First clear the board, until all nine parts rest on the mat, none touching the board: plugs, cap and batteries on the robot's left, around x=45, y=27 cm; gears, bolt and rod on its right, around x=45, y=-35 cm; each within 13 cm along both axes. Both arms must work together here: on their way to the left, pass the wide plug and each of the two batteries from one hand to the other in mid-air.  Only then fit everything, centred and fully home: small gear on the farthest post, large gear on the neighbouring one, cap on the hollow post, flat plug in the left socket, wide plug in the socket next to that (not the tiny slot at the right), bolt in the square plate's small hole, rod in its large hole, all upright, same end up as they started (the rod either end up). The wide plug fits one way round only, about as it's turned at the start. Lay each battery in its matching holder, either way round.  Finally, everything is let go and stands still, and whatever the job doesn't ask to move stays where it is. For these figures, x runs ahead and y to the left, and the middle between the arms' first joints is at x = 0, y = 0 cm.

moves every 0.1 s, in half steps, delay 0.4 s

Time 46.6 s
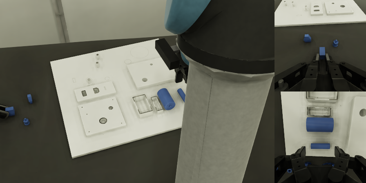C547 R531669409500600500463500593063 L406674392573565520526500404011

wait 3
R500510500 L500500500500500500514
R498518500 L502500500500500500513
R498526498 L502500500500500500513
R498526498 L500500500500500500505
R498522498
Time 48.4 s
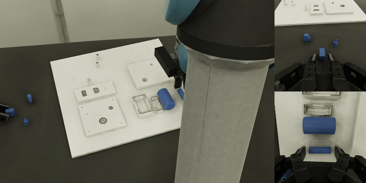C547 R530676409500600500463500593063 L406674391574565520526500404024

R500498498500500500460 L481482494500500500505
R500496500500500500460 L479446494500500500505
R500494500500500500460 L482418496
R500494500500500500460 L523400499489486496500
R500492502500500500460 L557404500475474493500
R500484502 L602424499458458487500
R502472502 L619442496450452486500
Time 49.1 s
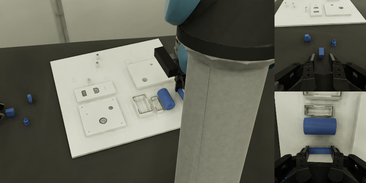C547 R530675409500600500463500593046 L403667390574564519526499404029

R500438502 L634460495444448482500
R497410504 L634462495442448482500
R459402490494502521490 L634464495442448482500
R422412474487504542490 L634464495442446482500
R385432456479504563490 L634464495444446482500
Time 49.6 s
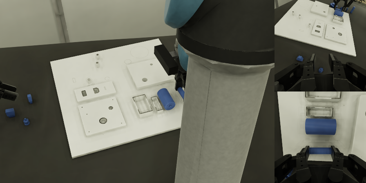C547 R530671408500600499463501593046 L424651390574564522552466422029

R373442451478504567490 L636466495442446482500
R366454448475504572490 L634470495442448482500
R365456450475504572490 L634474495442448482500
R385474456479504563490 L611494494454456486500
R401490463483504552490 L589512494464464488500
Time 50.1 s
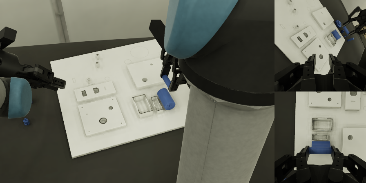C547 R512654400467594487465501594046 L455643389573564524568432473029

R441510478490502531490 L548526496481480494500
R470518488494500517490 L523526497490490498500
R495514497 L502516498
R498506498 L500508498
hold
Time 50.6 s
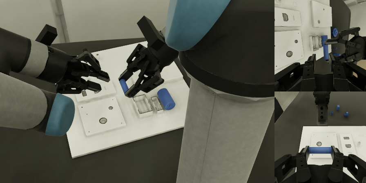C547 R486649391429566476468500595047 L479643389572564525561423520029

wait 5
L508510502498500500493
L516520503498500500493
L523526507498500498494
L525524509
L521520508
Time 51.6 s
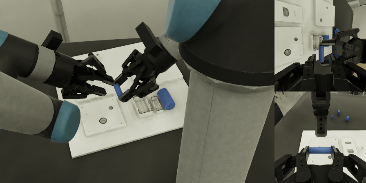C547 R486651390428564475467500595047 L480645389572565525561424521029

L517514508
L509506506
L507504506
L504500503
L504500503
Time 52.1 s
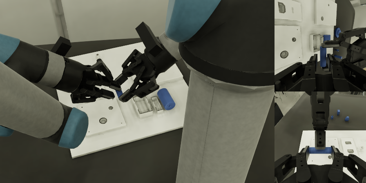C547 R486651390428564475467500595047 L484650390573564525560423522023

hold
hold
hold
hold
hold
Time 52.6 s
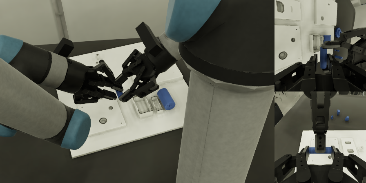C547 R486651390428564475467500595047 L485651390573564525560423522023

hold
L502498500
L502498500
hold
hold
hold
hold
L500498500500500500492
L500498500500500500492
L500498500500500500492
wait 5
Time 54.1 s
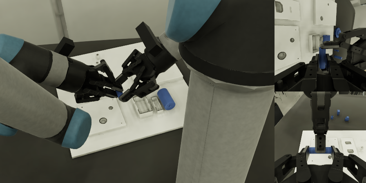C547 R486651390427564475467500595047 L485650390573564525560423522015

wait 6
R500500500500500500528 L500500500500500500485
R500500500500500500528 L500500500500500500485
R500500500500500500528 L500500500500500500485
R500500500500500500520
R509492504500500500508 L490490498
R521482508 L481482494
R549482518506500483500 L449480491498500510490
R572488527511500468500 L425484489494500519490
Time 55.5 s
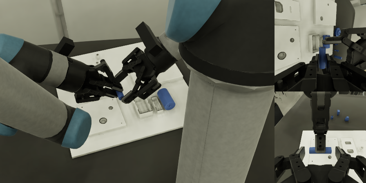C547 R486651390427564475467500595074 L485650390573564525560423522014

R587512534520498443500 L392512498488500540490
R586532536524498431500 L380540506483500554490
R585548536528498424500 L369560514478502565490
R583548533526498424500 L368558516478502565490
R572552527524498433500 L368560516478500565490
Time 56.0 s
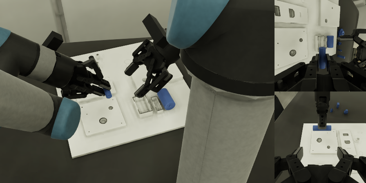C547 R497649395440577479467500594074 L473648389565573522569432525014

R561558523520498441500 L369564514478500565490
R535552509511500466500 L392568510481500553490
R516540503504500482500 L414570509485500542490
R501522496 L454562505491500523490
R499514496 L477552503496500511490
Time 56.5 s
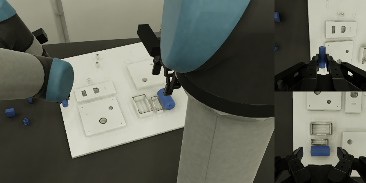C547 R516660403492600498465499594074 L443661392519598507593480532014

R497508493 L496534501
R497508493 L498526500
R499504496 L498518498
L497514495
L497510495
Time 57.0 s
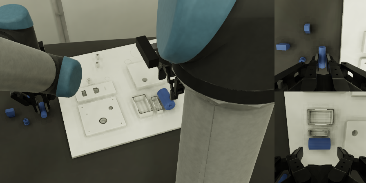C547 R518664404500600500466500594074 L432673394500600500595500533014

L497508495
L498508498
L498506498
L498504498
hold
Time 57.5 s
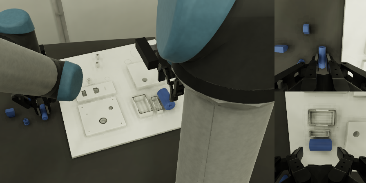C547 R518664403500600500465500594074 L432675394500600500595500533014

hold
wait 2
R498514500 L500500500500500500514
R498528500 L500500500500500500513
R498542500 L500500500500500500513
R500546500 L500500500500500500505
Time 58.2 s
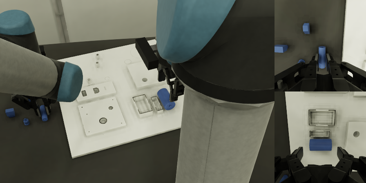C547 R518664403500600500465500594074 L432675393500600500595500533014

R500540500
R500530502
R500516502
R500510502
R500504500
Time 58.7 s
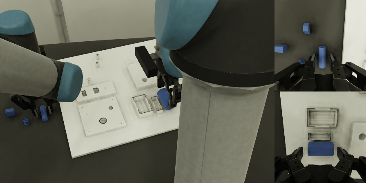C547 R518673403500600499465500594074 L432675393500600500595500533027

hold
hold
hold
hold
R500498502500500498460 L500486500500500500519
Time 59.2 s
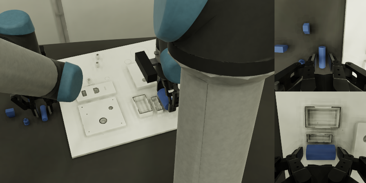C547 R518675403500600499465501594074 L432675393500600500595500533027

R500498502500500498460 L500472500500500500519
R500496502500500500460 L513440499503500495518
R500496502500500500460 L525416499505500487506
R500494502500500500460 L568404496513500466500
R500492502502500500460 L603410495518500451500
R500482500 L631420490523500437500
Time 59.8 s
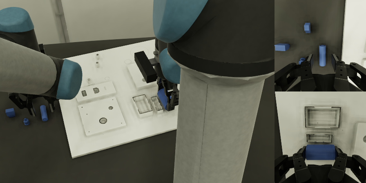C547 R518675403501600500465501594056 L432672393500600500595500533046

R500472502 L635428491524502435500
R488442498498500508490 L637434487524502433500
R478420496495500515490 L637434487522502433500
R440412482485502544490 L619454488518500442500
R410420469478502565490 L602474488516500452500
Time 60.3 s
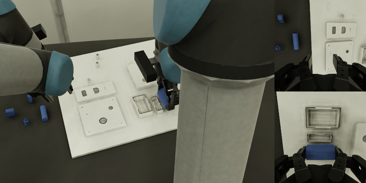C547 R518673403501600500465500594056 L454653391537592513587461530046

R386432458473504580490 L563500493510500471500
R386438458473502580490 L534512495505500485500
R397456464474502574490 L511512498
R406466468478502569490 L507506497
R440490482487502544490 L504500499
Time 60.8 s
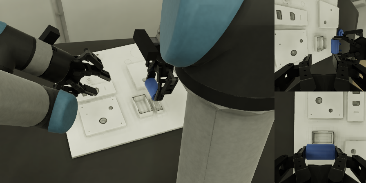C547 R502657397465593487466501594056 L479644389571566525562425521046

R468506489493502525490
R492510498498502508490
R498504500
R502498502
R504498503
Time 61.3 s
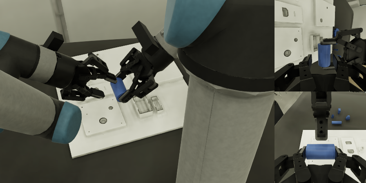C547 R484652390429566475467500594056 L480646389572565526561424521046

R502498502
hold
hold
hold
hold
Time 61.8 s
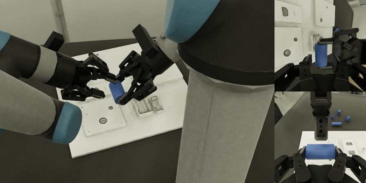C547 R484652390428564475467500595056 L480646389572565525561424521046

L508508502500502500493
L515518505498502500493
L523526509498502500494
L524526511
L521518508
L515512507
L507506504
L505506505
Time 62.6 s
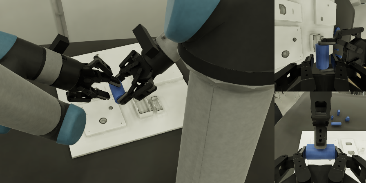C547 R484652390427564475468500595056 L483649390572565524561424521039

L502502502
hold
hold
hold
L500500502502498500492
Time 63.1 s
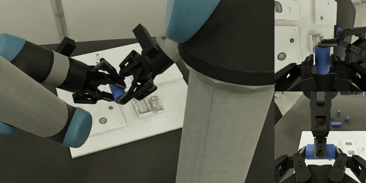C547 R484652390427564475468500595056 L486651391573565524561424521039

L500500502502500500492
L500500500500500500492
hold
hold
hold
hold
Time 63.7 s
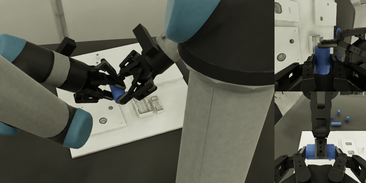C547 R484652390427564475468500595056 L486651391572565524561424520032

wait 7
R500500500500500500517 L498500500500500500469
R500500500500500500517 L498500500500500500469
R500500500500500500517 L500500500500500500469
R500500500500500500510
R513490505 L490492498
R525480509 L479482494
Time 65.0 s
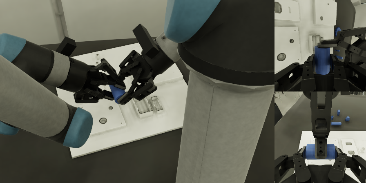C547 R484652390427564475468500595063 L486651391572565524561424521031

R560476514494518489500 L448478483498500510490
R588478518490534478500 L426480474494500517490
R609494516483556464500 L395506466488500538490
R610510512482566459500 L381532461483500554490
R611522507478574457500 L372550457480500565490
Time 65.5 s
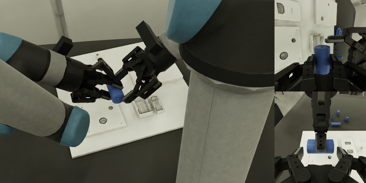C547 R488649391428565476470501595073 L482649389572566524562425521031

R613522507480574457500 L372548457480500565490
R613520507478572457500 L374550460481500563490
R611520507478574457500 L375552462481500563490
R611520507478574457500 L398556471485500552490
R611522505478574457500 L419556477487502542490
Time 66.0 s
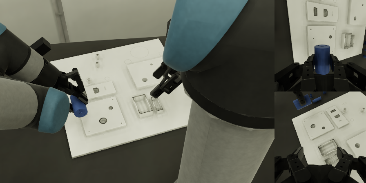C547 R513651394445583499523517596073 L455657380539591512586459530031

R613526505478572457500 L455550489493502523490
R612532503478572457500 L479544494496502511490
R595548503483562464500 L496532499
R579562504486550470500 L500524500
R542558503491528484500 L500512502
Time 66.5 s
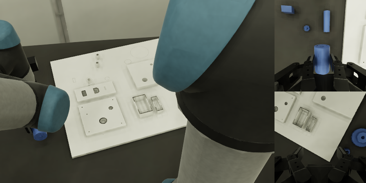C547 R538655396479598506577513563073 L433670373501600500595499533031

R520544500495512493500 L500508502
R502520498 L500504502
R502510498
R501504496
R500504498
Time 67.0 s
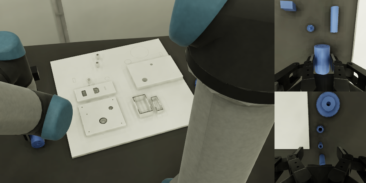C547 R553666396500600500595500532073 L432674372500600500595500532031

R500504498
hold
hold
hold
L502500500500500500514
L502498500500500500510
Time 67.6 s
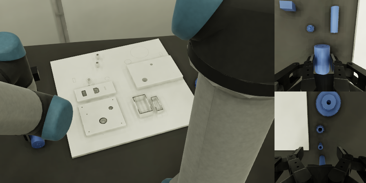C547 R553667396500600500595500533073 L432675372500600500595500532031

L500484500500500500510
L500468500500500500505
L494444507502486500500
L489430514502474500500
L472444527502446500500
L462468535500428498500
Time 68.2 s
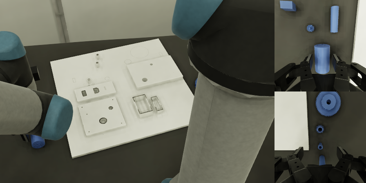C547 R553667396500600500595500533073 L432673372500600499595500532041

L453490541500414498500
L455496540500414500500
L455500540500414500500
L455502540500414500500
L453502539500414500500
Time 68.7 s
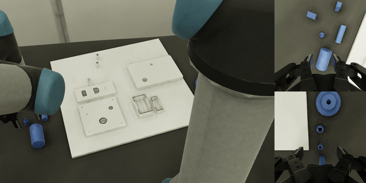C547 R553667396500600500595500533073 L426663378500600500573500568041

L455502540500414500500
L455508538500416500500
L457514538500420500500
L470522526500444500500
L482522517500468500500
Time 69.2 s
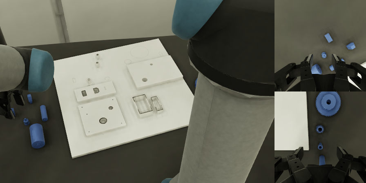C547 R553667396500600500595500533073 L416663387499600500514500599041

L493514505500490498500
L498506502
hold
hold
hold
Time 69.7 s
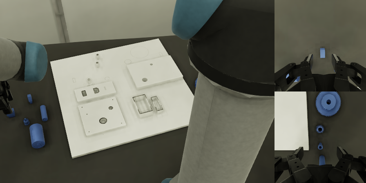C547 R553667396500600500595500533073 L410668393500600500474500597041

R500500500500500500460 L496514499500498500488
R500500500500500500460 L494526499500498500488
R502512500500500500461 L495532497500498500489
R502524500500500500476 L496528497
R500530498500500500491 L498518498
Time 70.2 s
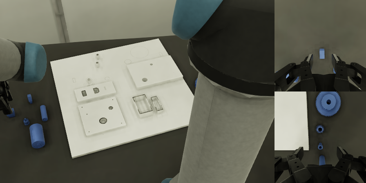C547 R553667396500600500595500533070 L409668393500600500474500597040

R500526498 L498512498
R500516498 L498506498
R500512498 L498504498
R500506498
R501504496
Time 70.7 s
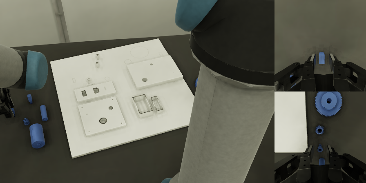C547 R553671396500600500595500533030 L409673393500600500473500596029

hold
hold
hold
hold
R500500500500500500470 L500500498500500500471
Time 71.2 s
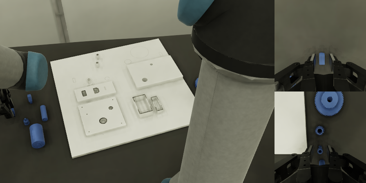C547 R553673396500600500595500533030 L409674393500600500473500596029

R500500500500500500470 L500500498500500500471
R500500500500500500473 L500500500500500500472
R502500500500500500488 L502498502500500500487
R500500500500500500488 L502498502500500500489
R500500500500500500488 L502498500500500500489
L502484502500500500489
L502468502
